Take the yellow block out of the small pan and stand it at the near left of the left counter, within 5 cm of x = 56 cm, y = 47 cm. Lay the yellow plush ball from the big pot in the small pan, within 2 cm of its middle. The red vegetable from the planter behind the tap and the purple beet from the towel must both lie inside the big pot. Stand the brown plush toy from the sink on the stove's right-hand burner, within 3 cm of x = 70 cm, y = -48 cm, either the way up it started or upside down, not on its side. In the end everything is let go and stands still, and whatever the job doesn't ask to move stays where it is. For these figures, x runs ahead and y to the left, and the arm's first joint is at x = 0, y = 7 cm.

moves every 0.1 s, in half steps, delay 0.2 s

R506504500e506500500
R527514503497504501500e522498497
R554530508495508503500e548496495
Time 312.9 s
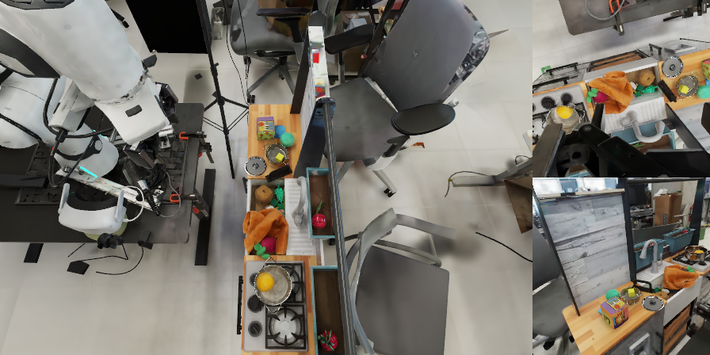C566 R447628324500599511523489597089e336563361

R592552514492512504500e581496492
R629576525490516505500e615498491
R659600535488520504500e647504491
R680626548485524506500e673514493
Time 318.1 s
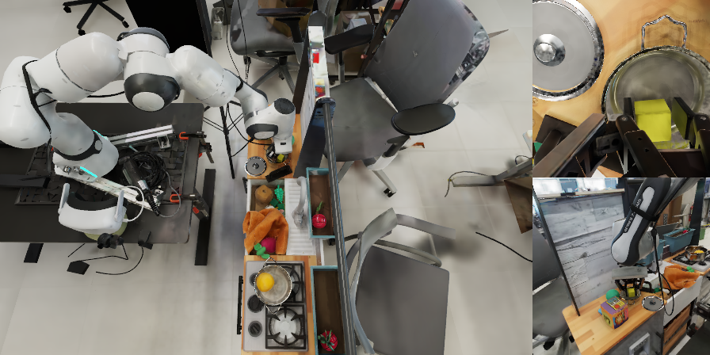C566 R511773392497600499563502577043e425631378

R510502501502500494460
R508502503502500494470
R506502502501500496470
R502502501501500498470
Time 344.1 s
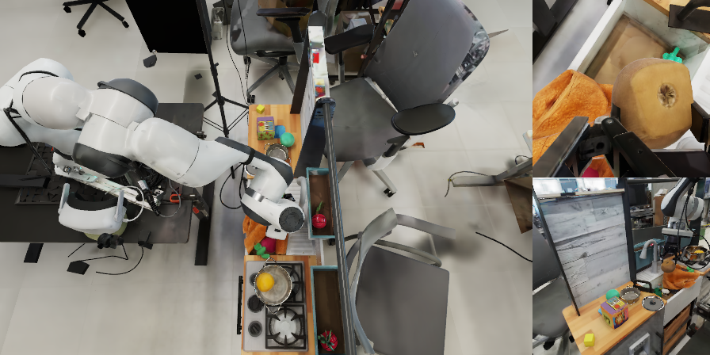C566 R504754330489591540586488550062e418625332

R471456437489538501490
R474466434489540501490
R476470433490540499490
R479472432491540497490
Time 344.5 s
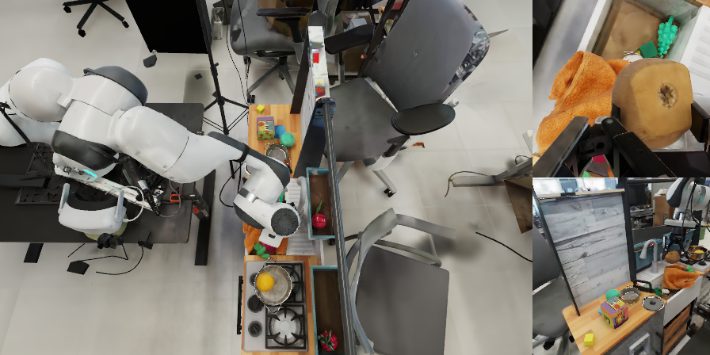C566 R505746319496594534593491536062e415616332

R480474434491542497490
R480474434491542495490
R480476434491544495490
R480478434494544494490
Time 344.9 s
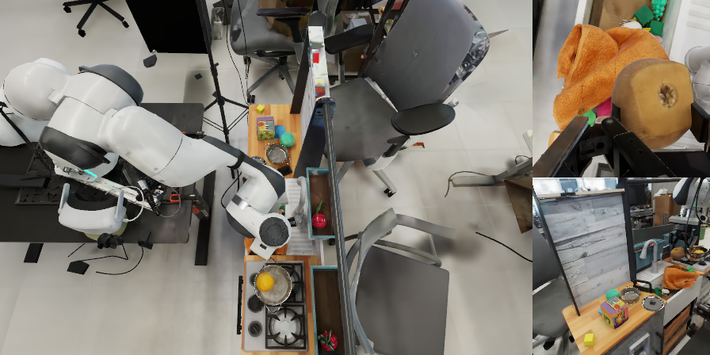C566 R505744307504596528598491518062e414614331

R481480432494544494490
R481480432496544492490
R481482432496544492490
R481482432497544490490
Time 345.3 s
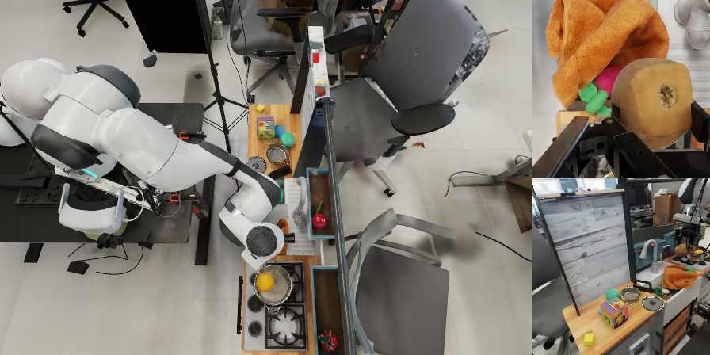C566 R506743295513597520599487498062e412612330

R481484432499544491490
R483484433499544489490
R483486433502544488490
R485490432502544488490
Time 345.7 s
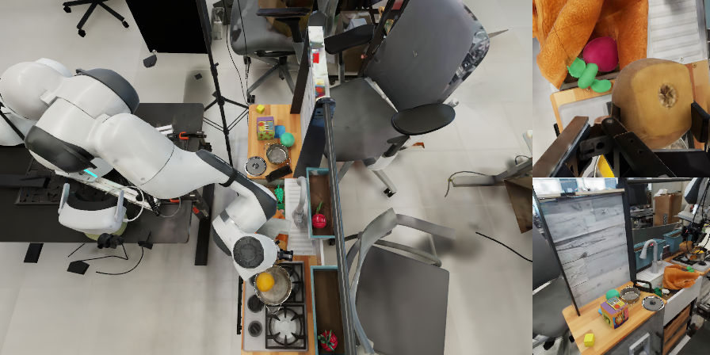C566 R506742283522597513596481479062e411612328

R486492430504544489490
R488496428505544487490
R491500427505544487490
R495504427505544485490
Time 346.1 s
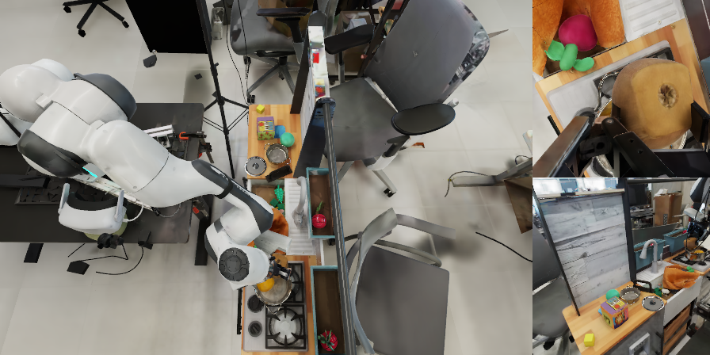C566 R506740271530595507588475460062e410612325

R500506424506542483490
R506508422508542484490
R508508420508540482490
R510508421508540482490
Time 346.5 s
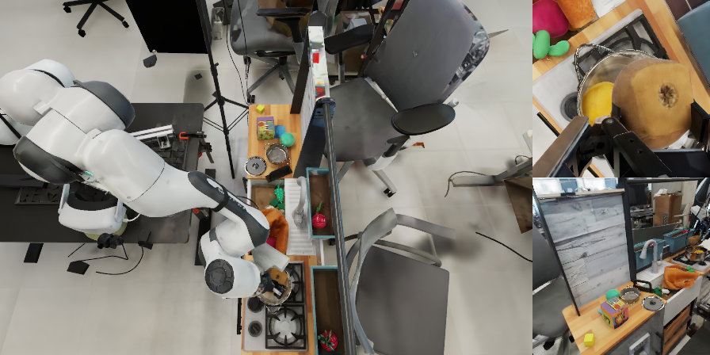C566 R505739259537593501576470443062e409614322

R511510419511538480490
R512512420511538480490
R513514418512536479490
R514516416512536479490
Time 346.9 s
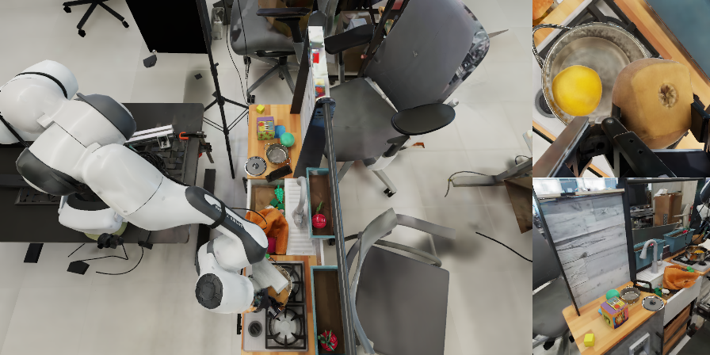C566 R505740248544590496562467429062e408619318

R514520416512534479490
R514524416512534479490
R515534418512532479490
R514542420512532479490
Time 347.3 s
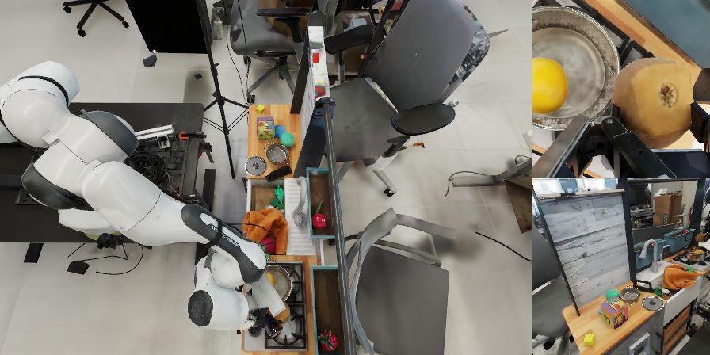C566 R506741236550586492548465419062e406626313

R514554429512530479490
R516560436511528480490
R514548452510522484490
R512546464506516487490
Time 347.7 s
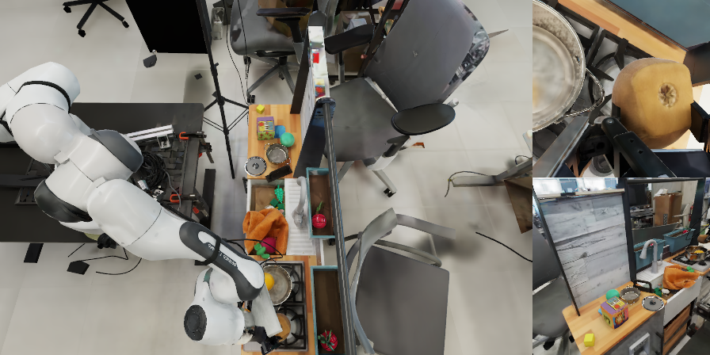C566 R506747226555583489534466412062e405637309

R512540472506512489490
R510536476506510489490
R507532479505508491490
R503530484506506494490
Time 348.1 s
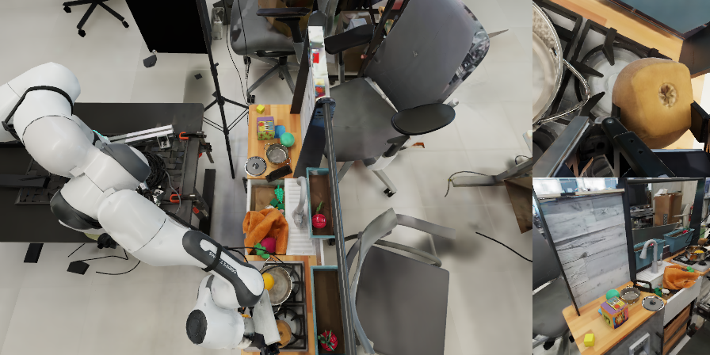C566 R507754222557581486527466410062e405649308

R502526488506504494490
R499524489506504496490
R498522489506502496490
R497522490505502497490
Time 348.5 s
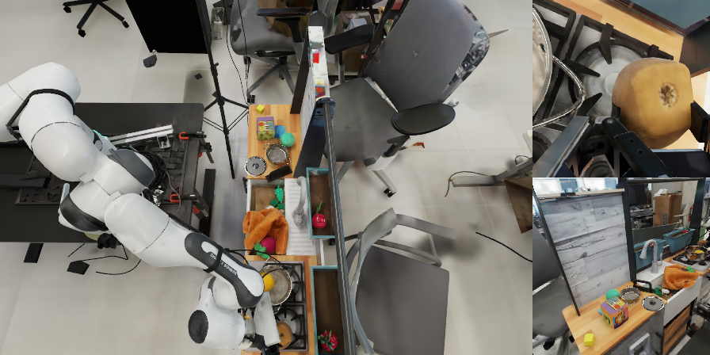C566 R508758220558580485525465410062e404656309

R494522492507502498490
R492518491506502500490
R492512491
R492508493504502499523
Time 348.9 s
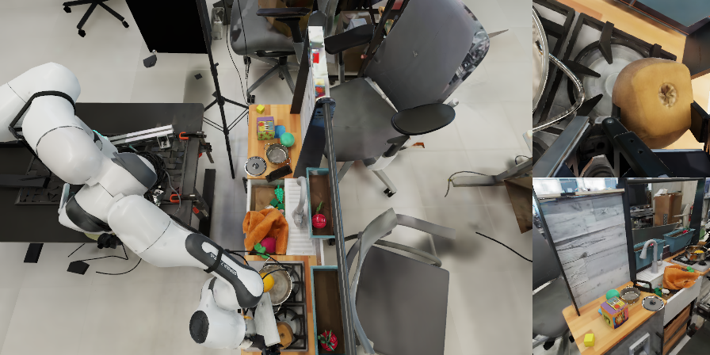C566 R509760220559579486524465409062e404661310

R492506493504502499523
R491506495504502499523
R491504495504502499517
R491504495504502499508
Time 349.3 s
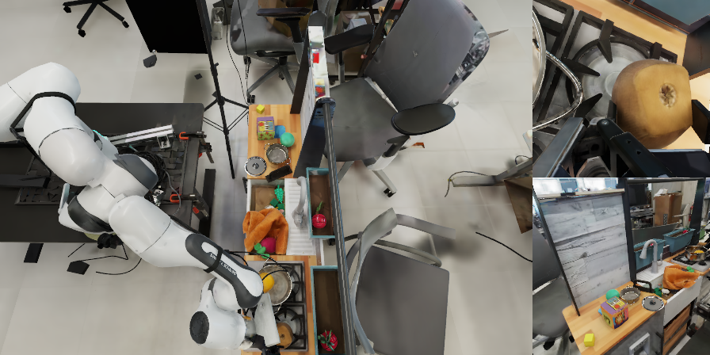C566 R509761220559579486524465409073e403663310

R492504497
R496502499
hold
hold
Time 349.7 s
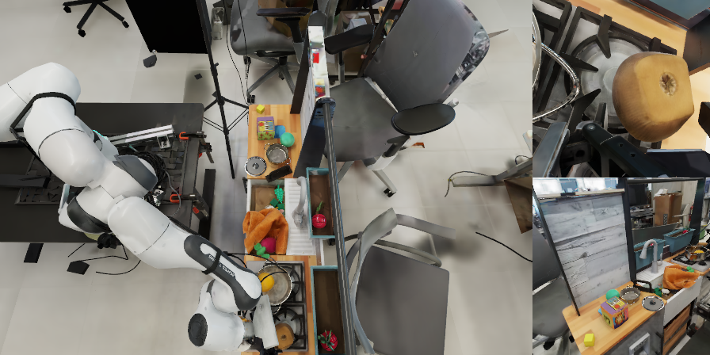C566 R508762219559579486523467409085e403664310

R503500503
hold
hold
hold
